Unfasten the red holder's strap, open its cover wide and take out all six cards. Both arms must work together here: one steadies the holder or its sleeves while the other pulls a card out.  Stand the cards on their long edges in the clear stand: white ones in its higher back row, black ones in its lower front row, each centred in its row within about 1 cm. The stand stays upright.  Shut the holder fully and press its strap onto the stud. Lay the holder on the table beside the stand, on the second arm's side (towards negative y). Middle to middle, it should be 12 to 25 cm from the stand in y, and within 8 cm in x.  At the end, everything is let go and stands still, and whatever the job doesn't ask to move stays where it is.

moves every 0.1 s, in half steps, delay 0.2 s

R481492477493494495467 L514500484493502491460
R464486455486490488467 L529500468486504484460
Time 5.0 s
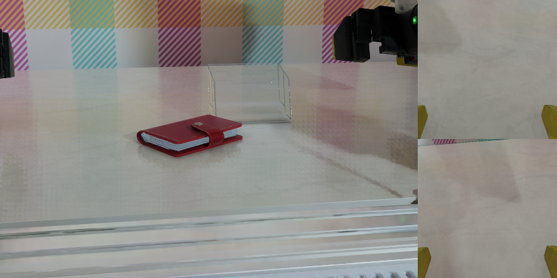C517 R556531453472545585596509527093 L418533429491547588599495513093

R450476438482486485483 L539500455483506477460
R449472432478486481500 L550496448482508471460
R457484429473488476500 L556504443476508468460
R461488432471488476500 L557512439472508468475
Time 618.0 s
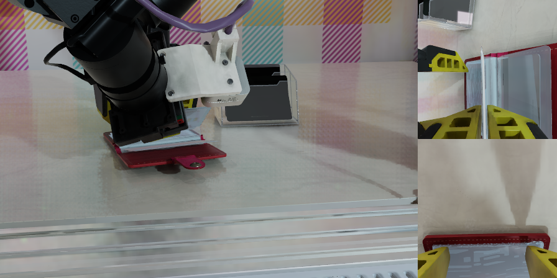C517 R481550415502600505592496538061 L487538395520559578520575438004

R503504496 L504502501512500504500
R503504496 L506502499510502501500
R503504496 L506500497508502499500
R503504496 L506498497506502499500
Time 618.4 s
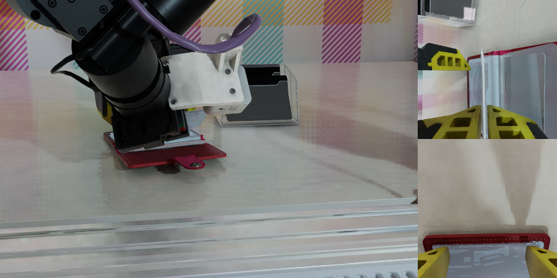C517 R481550415502600505592496538061 L486539395517556581519579441004

R503504496 L507498495505504497500
R503504496 L507498495505504497500
R503504496 L507498495
R503504496 L506498497
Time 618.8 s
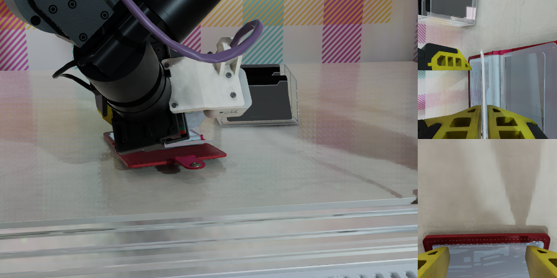C517 R481550415502600505592496538061 L487539395517555582518580443004

R503504496 L504500499
R503504496 L504500499
R503504496 L504500499
R503504496 L504500499
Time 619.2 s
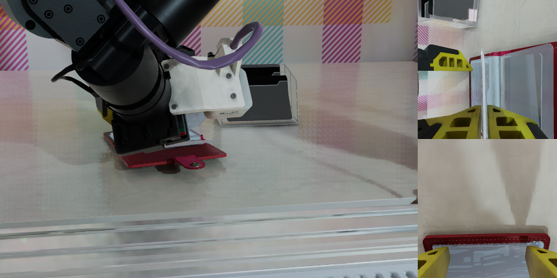C517 R481550415502600505592496538061 L487538395517554583518581444004

R503504496 L504500499
R503504496
R503504496
R503504496
R503504496
R503504496
R503504496 L504498499498500500506
R503504496 L505498497498500500506
R503504496 L506494489
R503504496 L507490481
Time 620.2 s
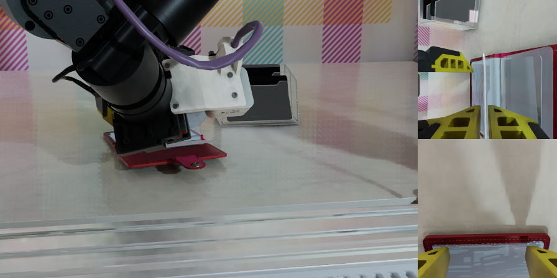C517 R481550415502600505592496538061 L487538395518552583519581445008

R503504496 L508486475
R503504496 L502482472
R503504496 L496478473496496501500
R503504496 L491476479498492502500
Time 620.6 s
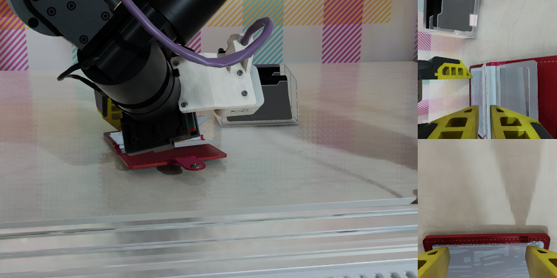C517 R481550415502600505592496538061 L490537392521552583518581444008

R503504496 L487478490500490502500
R503504496 L486478502502488502500
R503504496 L483480508502488500500
R503504496 L482478510504488501500
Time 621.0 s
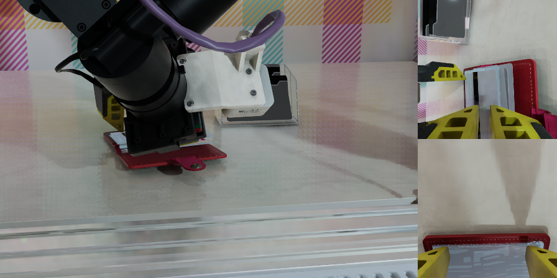C517 R481550415502600505592496538061 L492536388522555581516580441008

R503504496 L484478510504490501500
R503504496 L484476510504490499500
R503504496 L487480508504492499500
R503504496 L489488507502494500500
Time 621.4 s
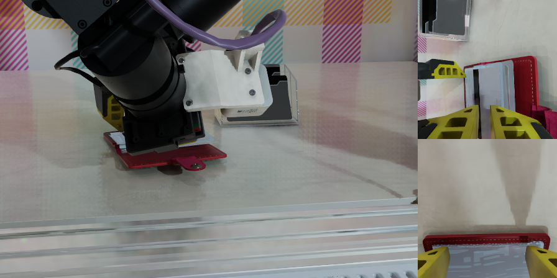C517 R481550415502600505592496538061 L491536388521555581516580442008

R503504496 L492498503
R503504496 L494502501
R503504496
R503504496
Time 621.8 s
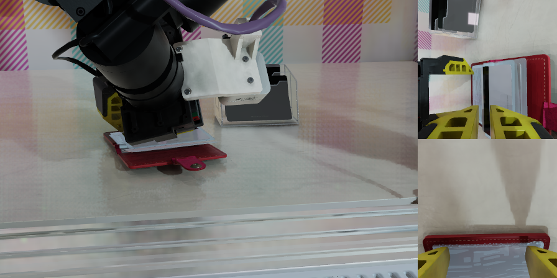C517 R481550415502600505592496538061 L490534388519554582518580443008

R503504496
R503504496
R503498496 L499498496495490491522
R502494498 L497498492488482484522
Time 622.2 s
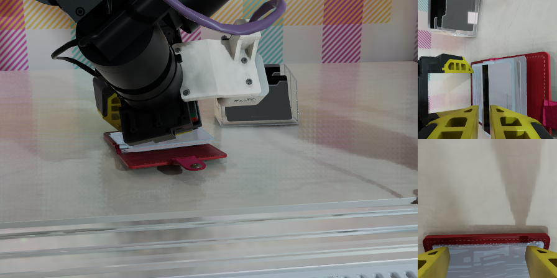C517 R481550415502600505592496538061 L490534388518554582518580443008

R500482498498498500509 L498496488485474478511
R502470498498498500509 L494498483481470475500
R503462496498498498529 L491504479479468477500
R505454495496498497524 L487508474479470477500
